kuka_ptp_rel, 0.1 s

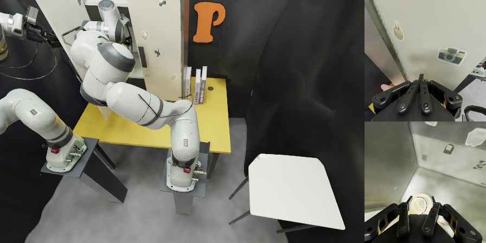R joints -78 -48 104 -98 54 135 -12, 585 150 492, 46 19 -87, 38 -93 0, 58. L joints -29 -71 44 -157 -10 125 65, 360 299 634, 40 -75 -53, -88 -47 0, 0. Camera -384 -383 1105, 59 9 -80, 15 -99 0

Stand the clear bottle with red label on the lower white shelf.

R: GRIP(80.2)
L: GRIP(0.0)
